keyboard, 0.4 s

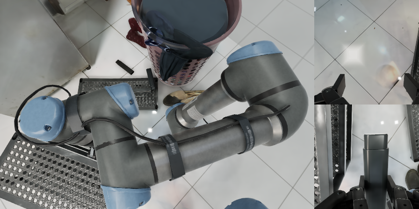R -168 577 58, 9 100 -2, 23 0 97, 34. L -239 511 -493, -48 88 0, 3 1 100, 88. Camera 999, 0 95 30, 100 0 0

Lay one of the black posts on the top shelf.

R> a20 r15 s97 e4 x14
